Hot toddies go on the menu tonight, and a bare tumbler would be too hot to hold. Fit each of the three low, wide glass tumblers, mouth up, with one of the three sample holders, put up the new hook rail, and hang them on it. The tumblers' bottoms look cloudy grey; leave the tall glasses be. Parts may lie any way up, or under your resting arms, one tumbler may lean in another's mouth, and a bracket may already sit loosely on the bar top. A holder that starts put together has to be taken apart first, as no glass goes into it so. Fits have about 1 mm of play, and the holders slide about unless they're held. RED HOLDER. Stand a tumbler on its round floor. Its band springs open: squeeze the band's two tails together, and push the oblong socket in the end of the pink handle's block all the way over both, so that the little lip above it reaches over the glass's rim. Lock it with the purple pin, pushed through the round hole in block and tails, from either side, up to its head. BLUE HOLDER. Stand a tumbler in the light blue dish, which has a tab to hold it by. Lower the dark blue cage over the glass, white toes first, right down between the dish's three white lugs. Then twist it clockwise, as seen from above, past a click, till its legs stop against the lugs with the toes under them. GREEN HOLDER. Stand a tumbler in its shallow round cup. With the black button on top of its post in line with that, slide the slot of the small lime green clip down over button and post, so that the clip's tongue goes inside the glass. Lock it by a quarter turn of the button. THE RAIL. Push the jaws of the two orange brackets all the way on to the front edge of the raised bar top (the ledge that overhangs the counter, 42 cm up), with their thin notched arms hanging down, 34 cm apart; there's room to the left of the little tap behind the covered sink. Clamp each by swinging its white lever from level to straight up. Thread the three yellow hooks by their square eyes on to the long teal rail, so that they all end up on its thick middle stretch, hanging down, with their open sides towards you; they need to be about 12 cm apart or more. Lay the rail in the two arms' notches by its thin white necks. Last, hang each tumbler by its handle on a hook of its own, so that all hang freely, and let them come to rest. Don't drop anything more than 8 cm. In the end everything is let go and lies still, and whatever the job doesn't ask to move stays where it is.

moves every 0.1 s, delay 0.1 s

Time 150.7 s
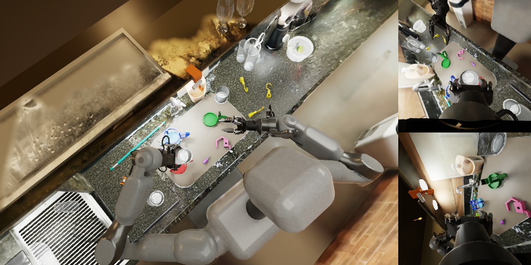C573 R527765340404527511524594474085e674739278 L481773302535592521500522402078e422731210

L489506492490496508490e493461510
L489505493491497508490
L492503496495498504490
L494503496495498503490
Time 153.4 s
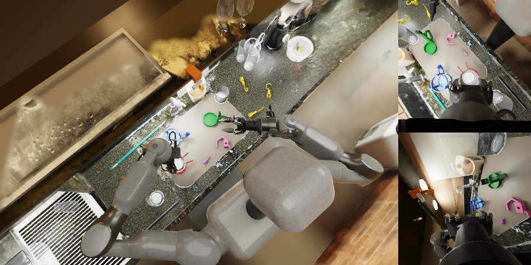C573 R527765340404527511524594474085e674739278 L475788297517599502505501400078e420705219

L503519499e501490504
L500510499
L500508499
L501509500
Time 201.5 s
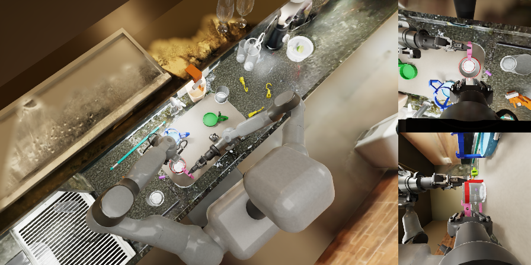C573 R488800283425499433501600497026e611743357 L465802303499600500439500421029e437667241

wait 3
L499483498499498499500
L497466496499496497500
L493473494500490494500
L487489493500484492500e484510469
L484498488498482491500e481517469
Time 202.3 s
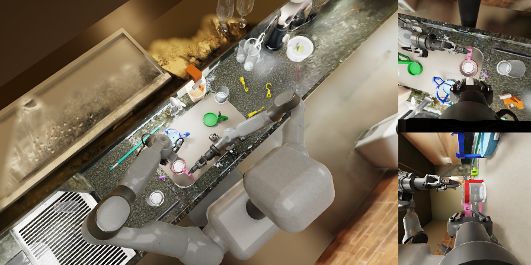C573 R488800283425499433501600498026e611743357 L464793299508600498450502413029e435666233

L483499489499482491500
L481499487499482491500
L479499484498482491500
L478499484499483491500
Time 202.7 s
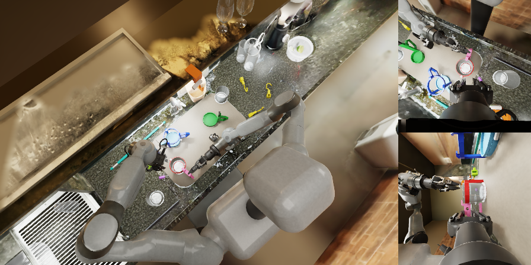C573 R488800283425499433501600498026e611743357 L459793293523597499474505404029e429672220

L479499484499482491500e489520463
L479502484498482491500e490523464
L480505486499482491500
L482516487499482491500
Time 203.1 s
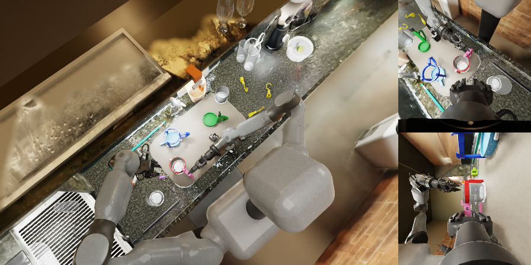C573 R488800283425499433501600498026e611743357 L452793286536593504498505400029e426680207

L484523487498484492500
L487520491498489495500
L489516495499492497500
L492515497500493497500e496515493
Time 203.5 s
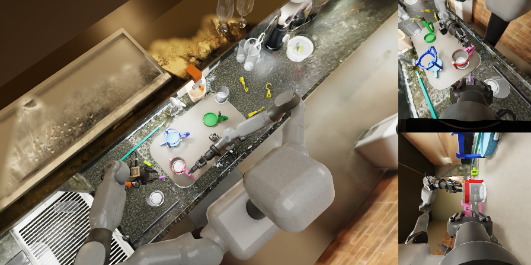C573 R488800283425499433501600498026e611743357 L449801283543590509515502401029e424686201

L493515496499494497500e497516493
L493512498499495498500
L493509499500495499500
L493507499500496499500
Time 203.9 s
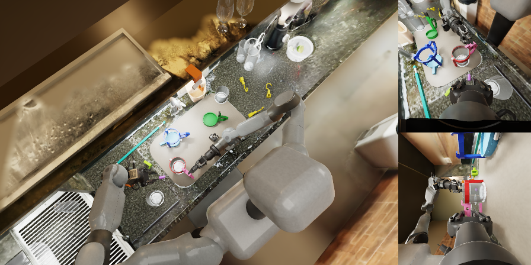C573 R488800283425499433501600498026e611743357 L448806281546588511521501402029e423690200

L494506498500497499500
L494506499
L494505499500497500500
L494505499500497500500
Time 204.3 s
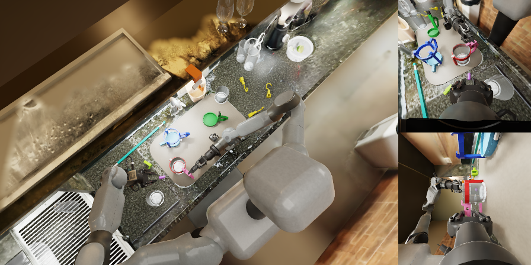C573 R488800283425499433501600498026e611743357 L447808281547587512524500403029e422692200

L494505498500497499500
L495504499
L495502500
L496501500
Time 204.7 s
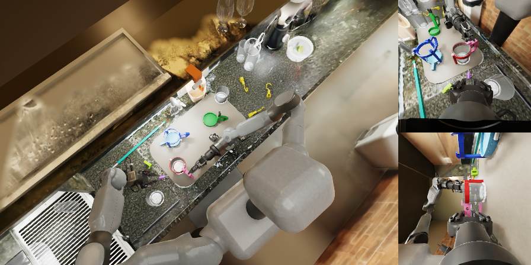C573 R488800283425499433501600498026e611743357 L447809280548587512526499403029e422693199

L496501501
L496500501
L497500500
hold
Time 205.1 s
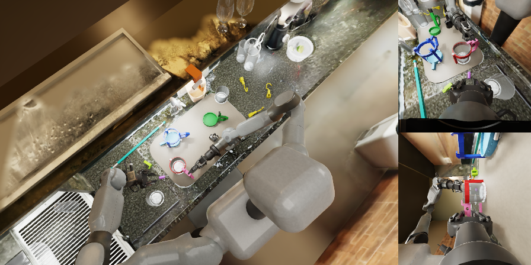C573 R488800283425499433501600498026e611743357 L446809280548587513526500403029e422693200

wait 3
L502504501500501500507
L505508502500503500507
L508511501500503500505
L507511502
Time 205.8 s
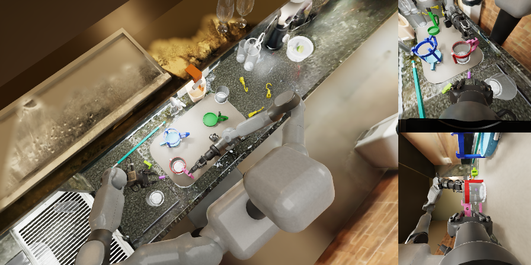C573 R488800283425499433501600498026e611743357 L447812281548587512524500403036e422693201

L507510501
L506508501
L506507501
L505506501
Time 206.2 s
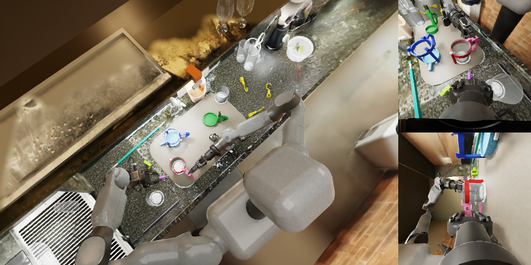C573 R488800283425499433501600498026e611743357 L449815281548587512524500403036e421694203

L505505500
L504504500
L505504501
L505504501
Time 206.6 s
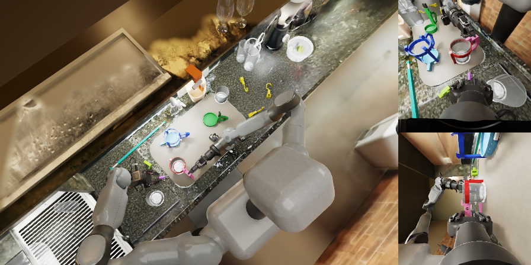C573 R488800283425499433501600498026e611743357 L450817282548587512524500403036e421695204

L504503500
L502501500
L502500500
L502500500
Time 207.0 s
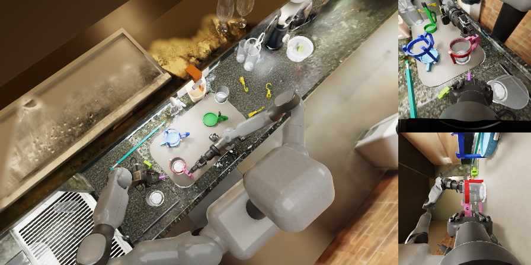C573 R488800283425499433501600498026e611743357 L450817282548587512524500403036e421695205

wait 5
L500500500500500500464
L500500500500500500464
L500500500500500500476
L500500500500500500488
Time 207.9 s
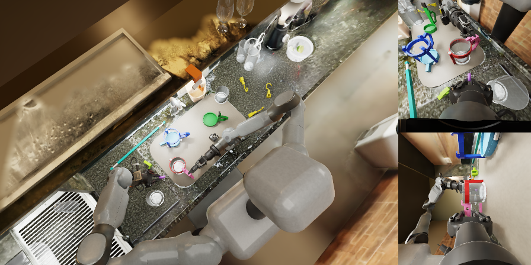C573 R488800283425499433501600498026e611743357 L451817282548587512524500403013e421695204

L500500500500500500488
L500500500500500500488
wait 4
L501484500499499500490
L502468499498498499490
L508452500496493497490
L513446497493488495490e506495470
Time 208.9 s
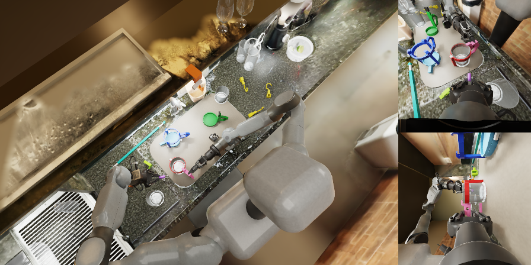C573 R488800283425499433501600498026e611743357 L452807281549586510529495404013e422692200

L518453496492487495490e505501472
L521464496492486494490
L525480493491486493490
L524493492490485494490
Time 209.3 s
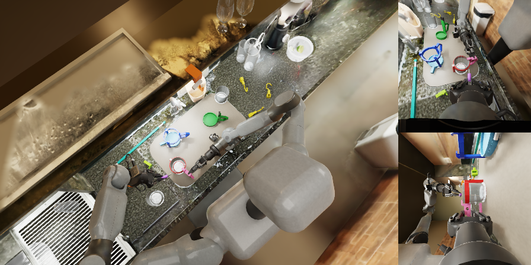C573 R488800283425499433501600498026e611743357 L460792279555583510547479414013e424692192

L525500491490485494490
L526500491490486493490
L524506491490486493490
L519512493491487495490e499510495
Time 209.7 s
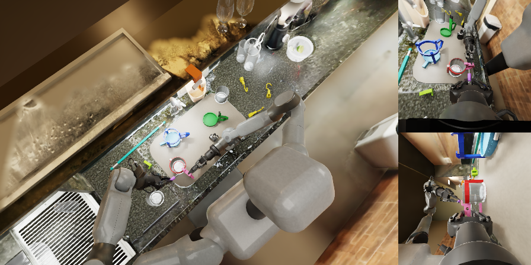C573 R488800283425499433501600498026e611743357 L470792276560580510562462431013e424693190

L513510494494491496490
L510509497496494497490
L507510498497494498490
L506510497497495498490
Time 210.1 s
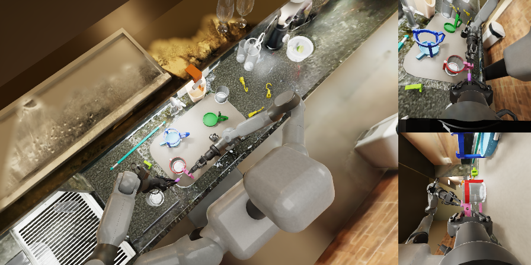C573 R488800283425499433501600498026e611743357 L474797274562578511567455441013e424695189

L504508497497496498490e499493508
L503506498498497498490e499489510
L501505499498498499490
L500505500
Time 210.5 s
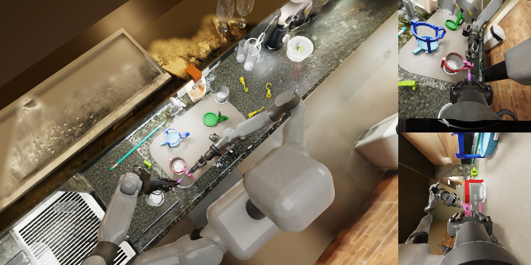C573 R488800283425499433501600498026e611743357 L476799273564576511568451446013e424694191

L500505500499498500490
L501505500498497499490
L501504499498497499490e500491508
L499503500e500490507
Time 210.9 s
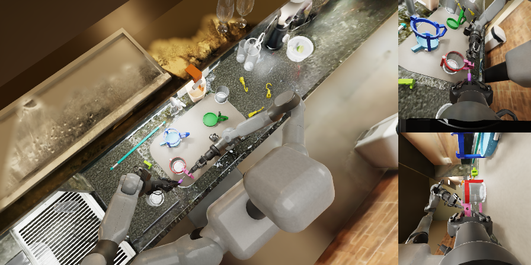C573 R488800283425499433501600498026e611743357 L477801273564576511569449449014e423694193

L498501500
hold
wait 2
L499500502501499499490
L499500502502499499490
